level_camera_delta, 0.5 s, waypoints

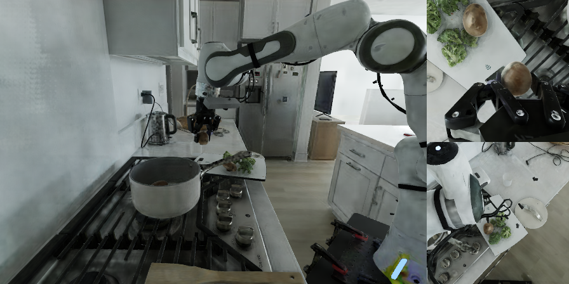R -38 245 808, -10 99 6, -80 -4 -59, 49. Camera 421, 1 30 95, 100 -2 0

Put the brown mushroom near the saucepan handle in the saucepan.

R399447327502434495501
